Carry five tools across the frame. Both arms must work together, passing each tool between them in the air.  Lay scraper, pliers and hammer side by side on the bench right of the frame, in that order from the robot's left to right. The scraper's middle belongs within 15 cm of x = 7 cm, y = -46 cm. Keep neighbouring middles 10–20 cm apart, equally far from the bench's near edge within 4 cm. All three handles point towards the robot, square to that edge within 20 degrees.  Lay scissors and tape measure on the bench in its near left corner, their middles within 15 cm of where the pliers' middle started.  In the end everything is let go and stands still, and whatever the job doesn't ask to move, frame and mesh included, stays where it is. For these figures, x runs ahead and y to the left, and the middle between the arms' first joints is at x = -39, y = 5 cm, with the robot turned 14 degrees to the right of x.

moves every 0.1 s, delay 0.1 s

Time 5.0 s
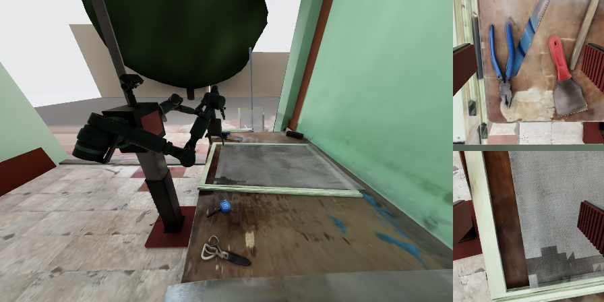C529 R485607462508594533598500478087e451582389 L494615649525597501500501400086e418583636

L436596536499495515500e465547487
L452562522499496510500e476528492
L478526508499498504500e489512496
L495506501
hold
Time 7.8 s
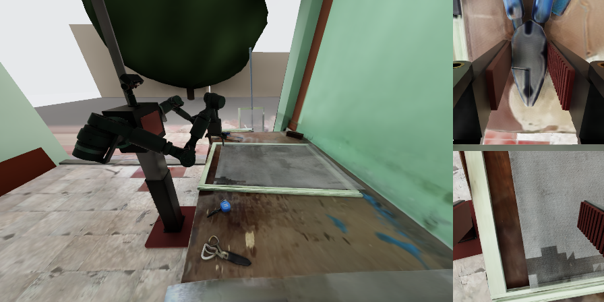C529 R485607462508594533598500478087e451582389 L475663662508600501507500400032e404604629

L500467497499503500490
L501455495498506500490
L503450484497511500490
L504450472495516500490
L505455462495518500490
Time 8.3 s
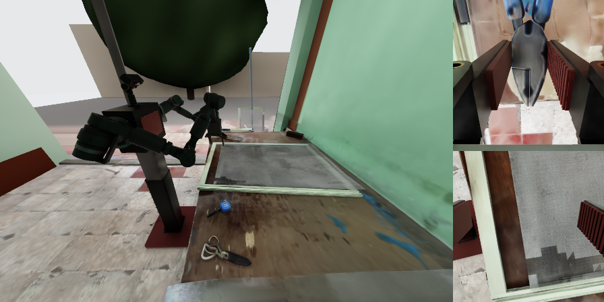C529 R485607462508594533598500478087e451582389 L475645657506600495495496400031e410598631

L506461456495518500490
L505467454494518500490
L505470456494518500490
L505470455494518500490
L505468453494518500490
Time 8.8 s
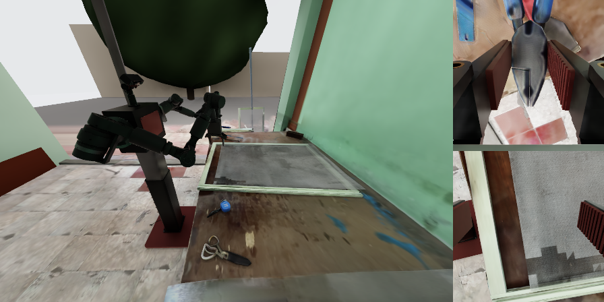C529 R485607462508594533598500478087e451582389 L477627634502599483464485408031e421591629

L505468452494518500490e520482494
L505468452494519500490e518480495
L502481473497511500490
L501494492499503499490
hold
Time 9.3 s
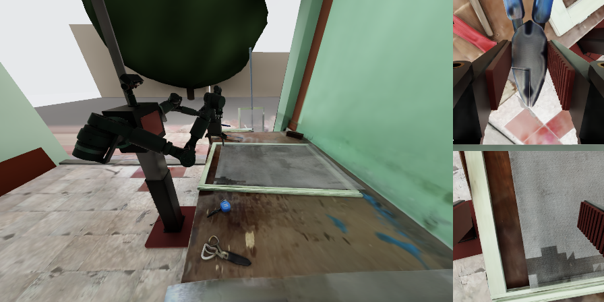C529 R485607462508594533598500478087e451582389 L479614615496597475441478422031e430584625

hold
hold
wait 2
L503502494500502500490e503501496
L511509478498505500490e510505485
L520517454496510500490e519511469
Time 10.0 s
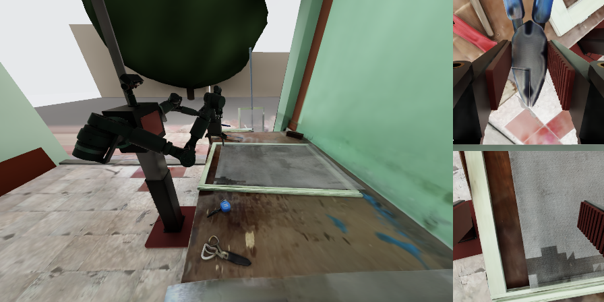C529 R485607462508594533598500478087e451582389 L479614614496597475440478423031e431585623

L528522430496515500490e527514452
L532523408496520499490e531513437
L531520388496525498490e532510424
L525514374497528497490e529505413
L518506366498530495490e523498406
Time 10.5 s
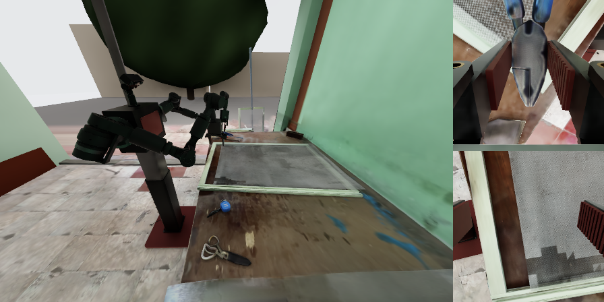C529 R485607462508594533598500478087e451582389 L493625572488595472418475449031e443590595

L508498363500531492490e514491404
L497490366502531490490e505486406
L488485377503530490490e497482413
L483483392503527489490e491481424
L480483411503522490490e487483438
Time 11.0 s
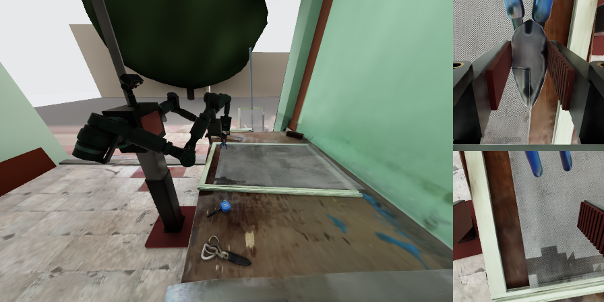C529 R485607462508594533598500478087e451582389 L494623507489597480401489500031e448585551

L482486435503517492490e487486454
L488491462502510495490e491492473
L495496484500504498490e496498490
L499499496
hold
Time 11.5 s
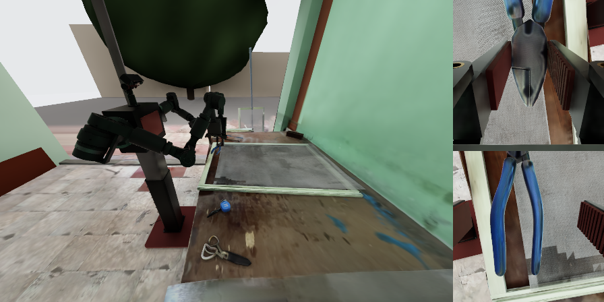C529 R485607462508594533598500478087e451582389 L488618484495599485402499521031e444580533

hold
hold
L503489497
L507477495500499500490
L506474496
L504476497
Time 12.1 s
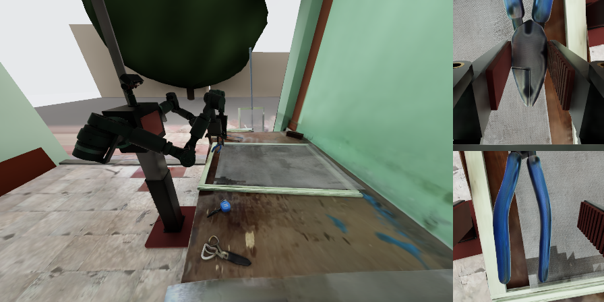C529 R485607462508594533598500478087e451582389 L490613483496599485402499520031e446575533

L502483499e508485506
L501489500e507490509
L501496502
hold
hold
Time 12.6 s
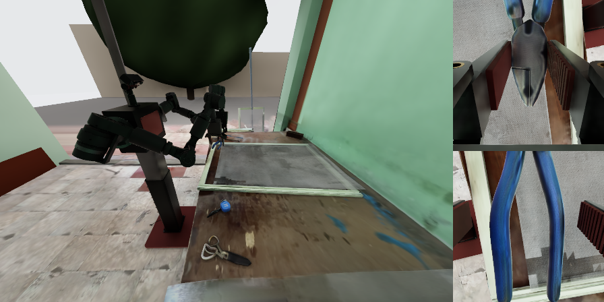C529 R485607462508594533598500478087e451582389 L491606483496599484402499520031e448569534

hold
hold
R500500500500500500460
R500500500500500500460
R500500500500500500466
R500500500500500500484
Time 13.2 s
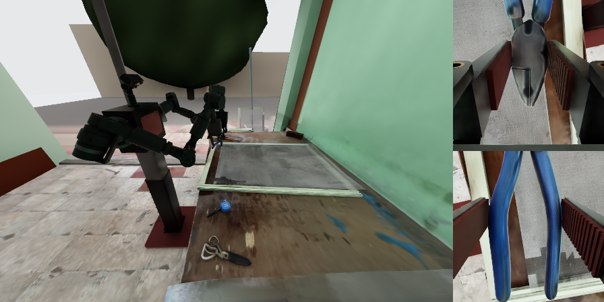C529 R485607462508594533597500478061e451582389 L490607483495599485402499520031e448569534

R500500500500500500484
R500500500500500500484
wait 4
L500500499500500500516
L500500500500500500516
L500500500500500499514
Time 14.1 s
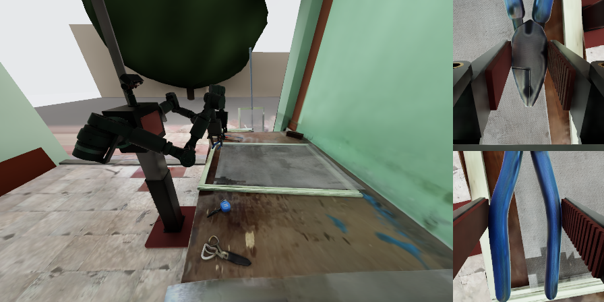C529 R485607462507594533597500478061e451582389 L491607483495599484402499520037e448569534

L499500500500500500505
hold
hold
hold
L500493501
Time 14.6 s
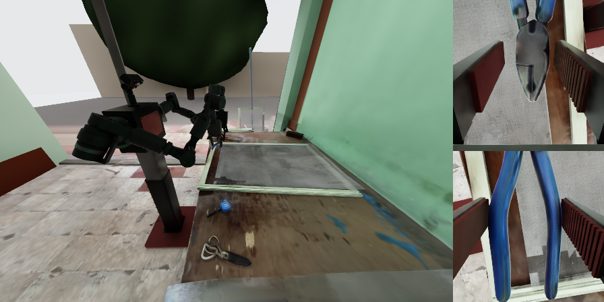C529 R485608462507595532597501478061e451582389 L491606482496599484402499519045e448569534

L501485503
L502474504500500500516
L501467505500500500516
L501478503500500499513
L501492501e503493505
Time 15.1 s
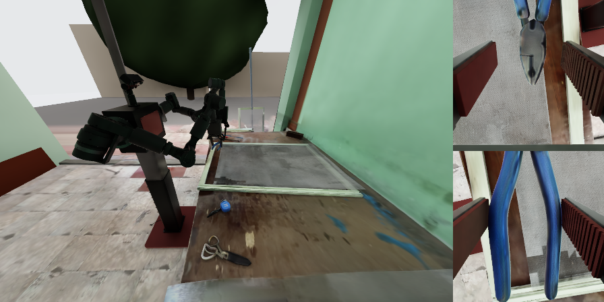C529 R485608462507595532597501478061e451582389 L492596484497599484402500520059e450562533

Le503497505
hold
hold
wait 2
R505503496501503501490e500504496
R519513485503510503490e499513486
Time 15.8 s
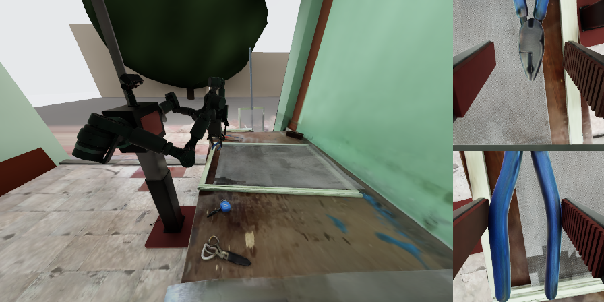C529 R485608462507594532597501477061e451584388 L491595484497599485402500520060e451561535

R536528467504520505490e496525473
R552543444505529506490e492535459
R561553420505536505490e487541447
R563561396503541504490e481542439
R560562374500543503490e475539434
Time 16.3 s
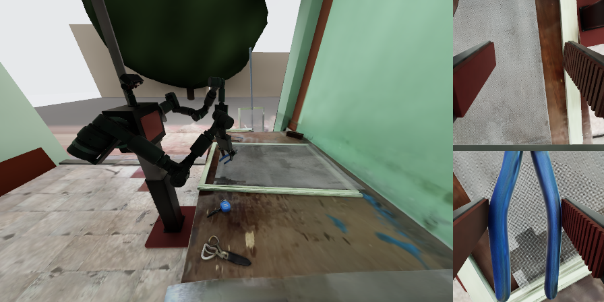C529 R508625437516592536576511436061e446596371 L491595484497599485402500520060e451561535

R550558358498542500490e470533433
R537549351495540498490e466527435
R524537355493536496490e466519440
R513523373493529495490e469512449
R505512401494521496490e475507462
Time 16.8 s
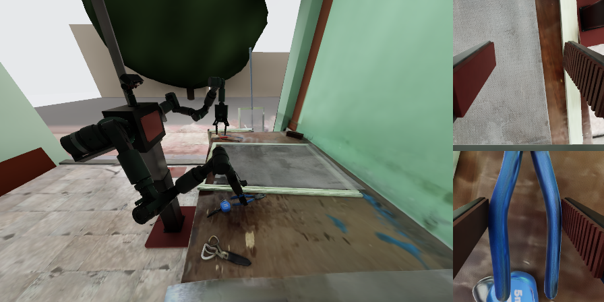C529 R528650367537592511516505401061e432611341 L491595484496599484402500520060e451561535

R501505440495512497490e485502477
R500502475498504499490e493501490
R500500494
hold
hold
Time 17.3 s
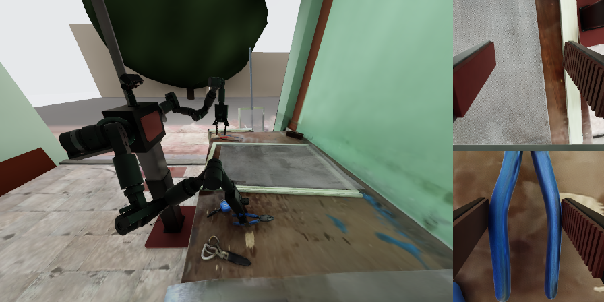C529 R528652346540591501501500400061e426612331 L491595484496599484402500520060e451561535

hold
R500506500
R500512500
R499515500
R499516500
R500511500
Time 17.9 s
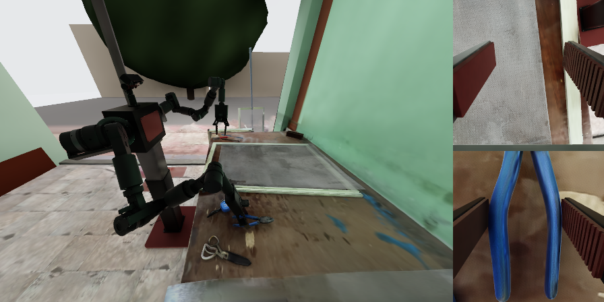C529 R529656346541591501502500400061e424613332 L491595484497599484402500520060e451561535

R499511500
R499513500
R499514500
R500512500
R500509500
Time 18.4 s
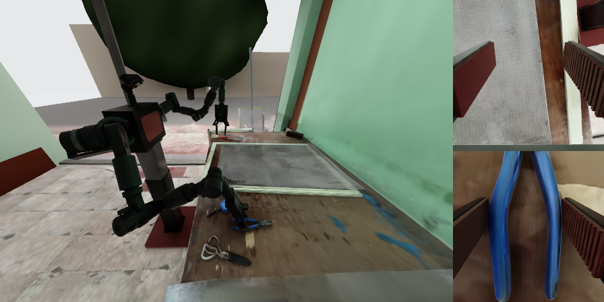C529 R529662346541591501502500400061e422615332 L491595484497599484402500520060e451561535

R500506501
R500503500
R500501500500500500516
R500501500500500500516
R500500500500500500514
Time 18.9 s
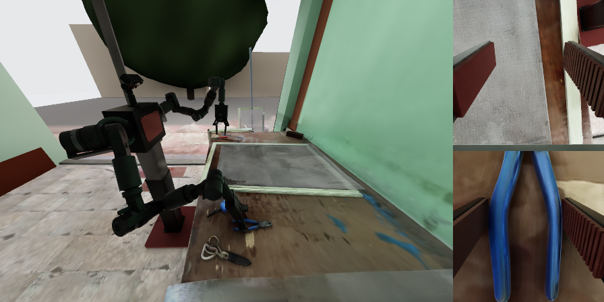C529 R529664346541591501502500400067e421616332 L491595484497599484402500520060e451561535

R499501500500500500505
hold
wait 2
R500489500
R500479500
R501465500500500500488
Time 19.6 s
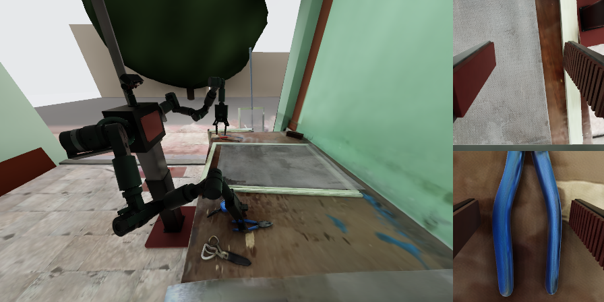C529 R528662346541591501502500400075e422615332 L491595484497599484402500520060e451561535

R501455500500500500488
R502470500499500499490
R502489500
hold
hold
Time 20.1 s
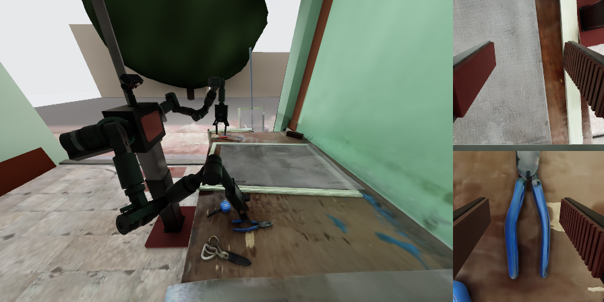C529 R530647346542591500502499400061e427611331 L491595484497599484402500520060e451561535

hold
R493501492501502501500e497502498
R476502471501507504500e490505495
R454504449501513507500e483509491
R437504436501517509500e477511488
R430503435501519510500e476510487
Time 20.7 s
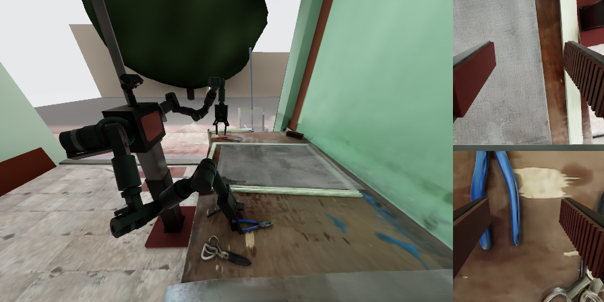C529 R516649332535594497489501401061e423613329 L491595484497599484402500520060e451561535

R435501446501517509500e478508488
R456500466501511505500e485505492
R482500485500505502500e492503497
R496501496
R499500500
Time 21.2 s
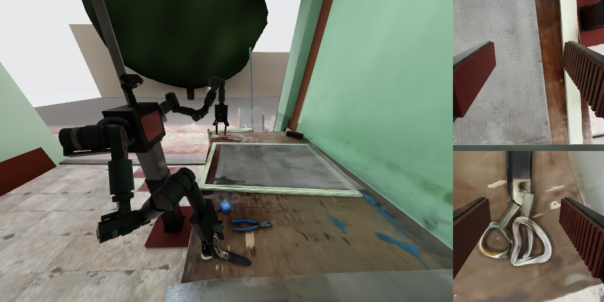C529 R494649314524597492469500405061e415616325 L491595484497599484402500520060e451561535

hold
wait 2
R504505500500500500485
R508509500500499500485
R509511500500499500489
R509511499
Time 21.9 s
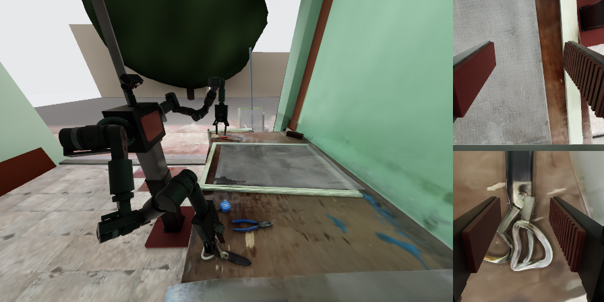C529 R496651313524597491470499405044e415616325 L491595484497599484402500520060e451561535

R509512500e496498493
R507510500e496497491
R503511499
R501513499
R499515500
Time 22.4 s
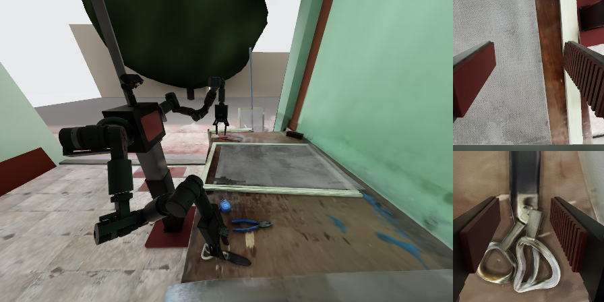C529 R500657314525597492470500405045e414616324 L491595484497599484402500520060e451561535

R499514501
R499513500
R500514500e492502497
R499511500e493501496
R499508500
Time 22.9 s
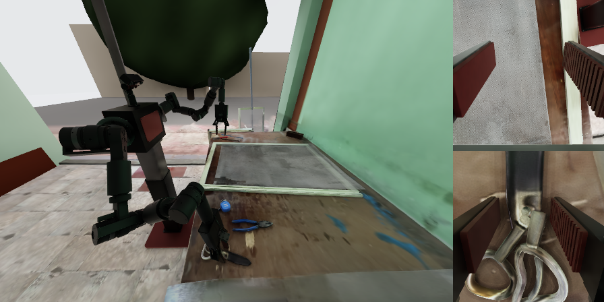C529 R500664314524597492470500405045e411618324 L491595484497599484402500520060e451561535

R500503500500500500493
R500501500500500500492
R500500500500500500493
R498503501
hold
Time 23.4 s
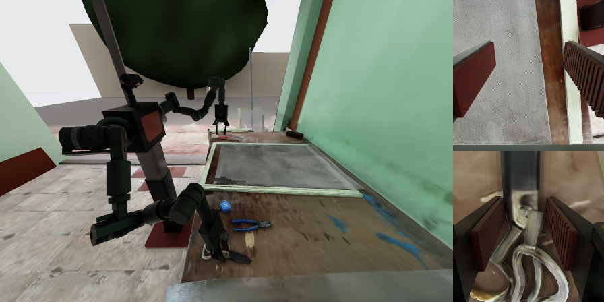C529 R500664314525597492471500404037e410618324 L491595484497599484402500520060e451561535

hold
hold
R499500499500500500481
R499500499500500500481
R499501499500500500482
R499501500500500500482
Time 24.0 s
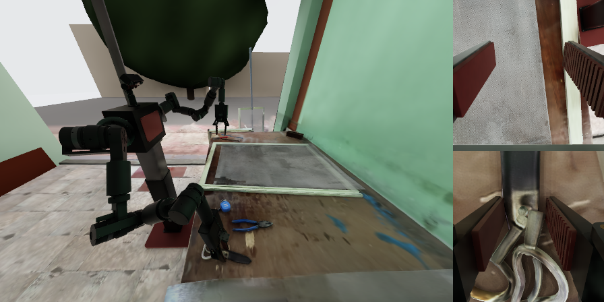C529 R500664314525596492471500404037e410618323 L491595484497599484402500520060e451561535

R500500500500500500482
R500491500
R499483499
R500468503500497500490
R501455506501494499490
R502469504501496499490
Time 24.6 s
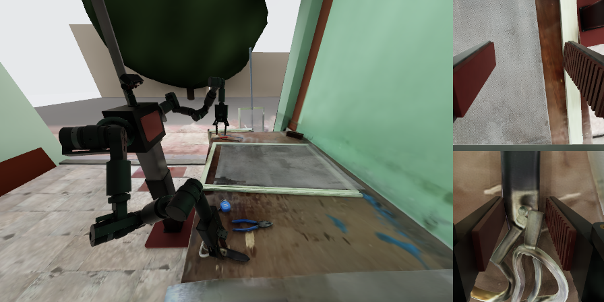C529 R498657314523597494473500404037e412616322 L491595484497599484402500520060e451561535

R502489500e503494493
Re499497495
hold
hold
hold
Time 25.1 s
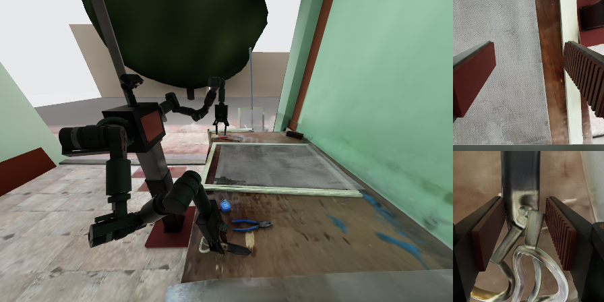C529 R499651316524597495476501403037e416613321 L491595484497599484402500520060e451561535

R503501508501498500490e502501503
R509504530503493500490e509503514
R517507562507486500490e517505528
R523504595510478500490e526504541
R526496623512470499490e533501554
R524485645512465497490e537495564
R517470661511461495490e538488572
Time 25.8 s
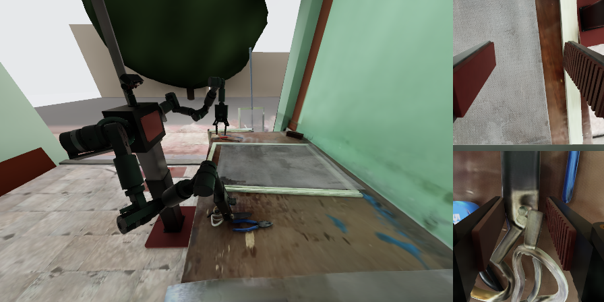C529 R508652358522596518513515402037e426614338 L491595484497599484402500520060e451561535

R507476600507475496490e523490545
R500467602506474494490e521485547
R490452634505463490490e525475563
R490461599505474493490e518480546
R483458589503474492490e514477544
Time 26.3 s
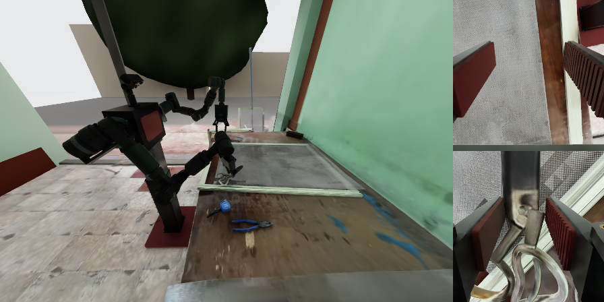C529 R510635420516590540566521428037e440606367 L491595484497599484402500520060e451561535

R471446607501466488490e515467554
R459436618502463485490e512462560
R460446592500469486490e506466549
R466459565500477489490e503472536
R478475538500486493490e501483521
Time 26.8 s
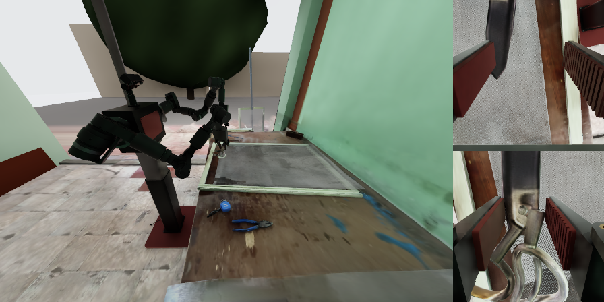C529 R494612467509587548596504474037e445593390 L491595484497599484402500520060e451561535

R491490515500495497490e500493508
R498498504
hold
hold
hold
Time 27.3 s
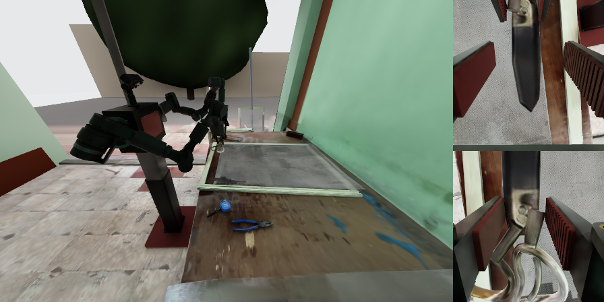C529 R491607474509587548598500482037e445588395 L491595484497599484402500520060e451561535

R498488500
R496477501
R497474501
R498477501
R500485500
R500490500
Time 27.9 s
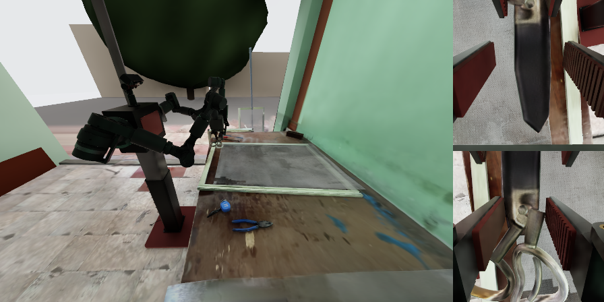C529 R489598474509587548598500482037e447583397 L491595484497599484402500520060e451561535

R500496500
hold
hold
hold
L500500500500500500460
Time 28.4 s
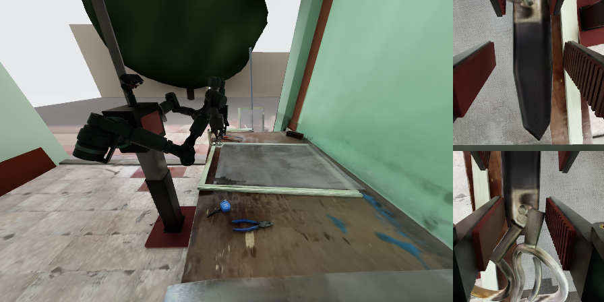C529 R489596474509587548598500482037e448581398 L491595484497599484402500520060e451561535

L500500500500500500460
L500500500500500500465
L500500500500500500484
L500500500500500500484
L500500500500500500484
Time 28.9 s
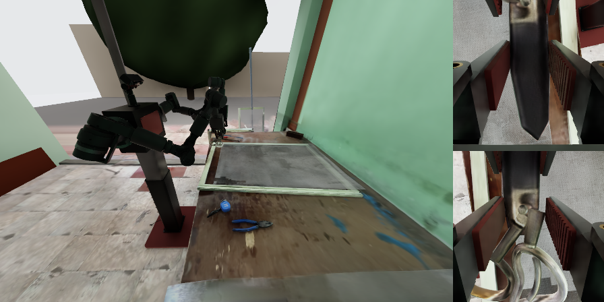C529 R490596474509587548598500482037e448581397 L491595484496599484402499520032e451561535

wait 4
R500500500500500500515
R500500500500500500515
R500500500500500500513
hold
hold
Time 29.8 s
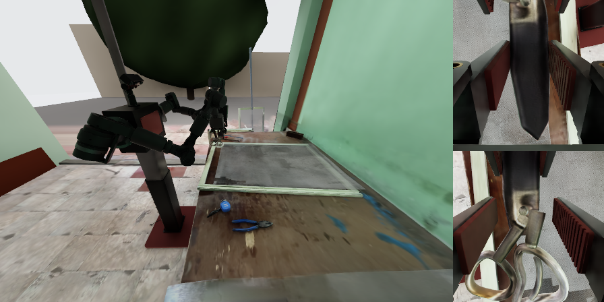C529 R489596474509587549598501481050e448581397 L491595484496599485402499520032e451561535

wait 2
R499493496
R498486492
R498477487
R498472484
R499481490
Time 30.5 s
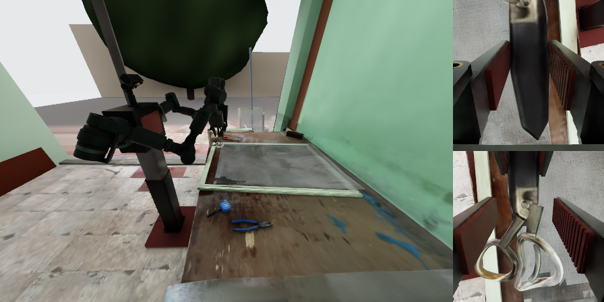C529 R488589470509587549598500482050e450578397 L491595484496599485402499520032e451561535

R500493497
hold
hold
hold
L504504503499498501490e501503504
L516514514495492503490e504513514
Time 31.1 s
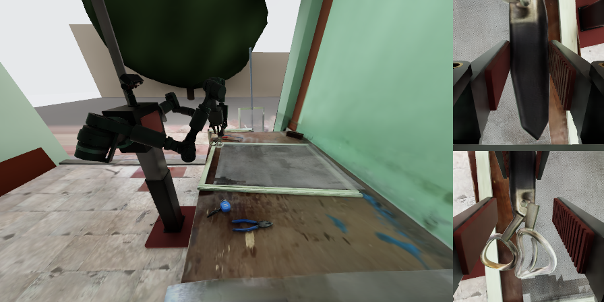C529 R489585469510587549598500482050e451575397 L491596484496599484402499520032e451562536

L532529531491484505490e507527530
L546544553488476507490e507540546
L555556578486469508490e502549559
L559566607486462507490e495555570
L555572638489457505490e485556578
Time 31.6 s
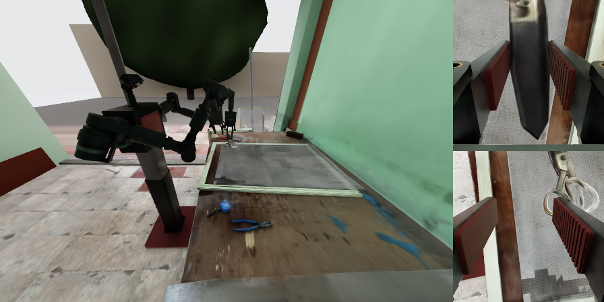C529 R489585469509587549598500482050e451575397 L512615510497593464402490482032e452578555

L530545592495473502490e488533549
L521544609497471501490e481530551
L518554658498460500490e470535568
L508539623500470501490e477523551
L492530626503473499490e473518547
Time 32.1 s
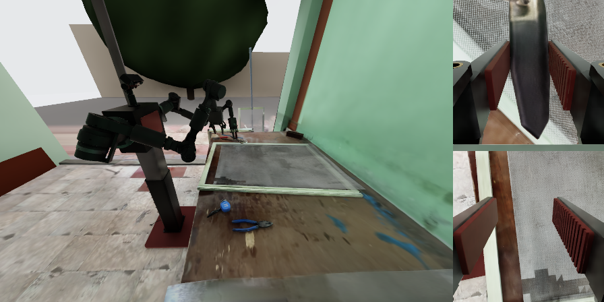C529 R489585469509587549598500482050e451575397 L527642574519590462432484429032e443597586

L481529666505465497490e462519558
L480519623505474499490e473511543
L472509609506478498490e473507536
L464504625507475497490e469505539
L457499626508475498490e470501539
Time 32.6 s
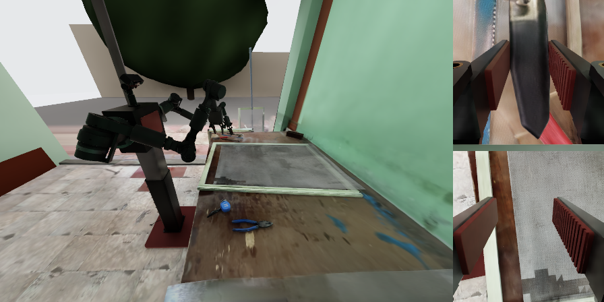C529 R489585469509587549598500482050e451575397 L517652636536591482470493405032e429604607

L471496574505486498490e481500523
L488497529502495499490e492500509
L497499506
hold
hold
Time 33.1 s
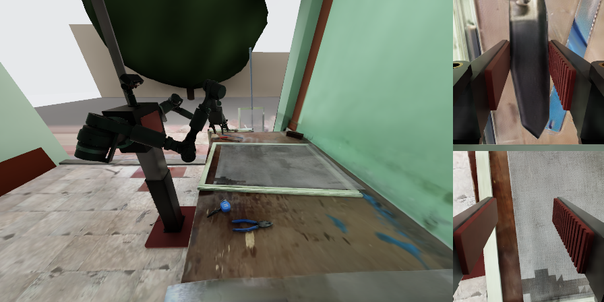C529 R489585469509587549598500482050e451575397 L508651663540591494488499401032e422604616

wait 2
L500506500
L500512500
L500515500
L500516500
L500510500
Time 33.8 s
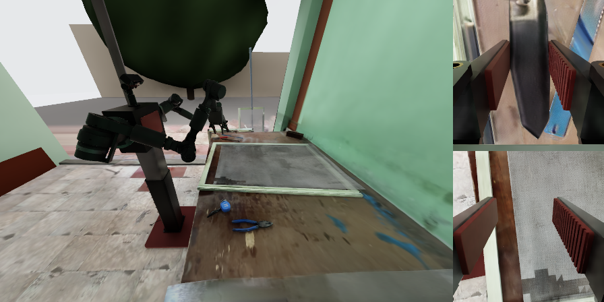C529 R489585469510587549598500482050e451575397 L508655663540591495488500401032e421605616

L500510499
L500513500
L499515500
L499512500e491504503
L500509500e492503504
